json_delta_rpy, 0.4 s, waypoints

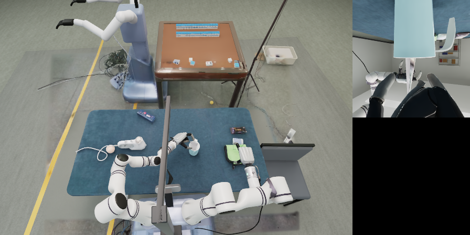R 335 -417 174, 44 48 -76, 88 -5 47, 104, tips -22 66 142, -29 158 145, -28 70 86, -43 79 73, -62 80 69. L 431 -147 142, -31 -92 -25, 95 -32 2, 55, tips 22 86 127, 42 131 147, 33 79 77, 44 85 63, 57 82 49. Camera -139 -34 1310, 56 -1 -83, -4 -100 -1

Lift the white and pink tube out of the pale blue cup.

{"left": {"position": {"x": -3.2, "y": -12.0, "z": -3.0}, "rotation": {"roll": -0.1, "pitch": 0.0, "yaw": 0.3}, "grip": 0.52, "index": {"index_x": 0.0, "index_y": 0.1, "index_z": 0.0}}}
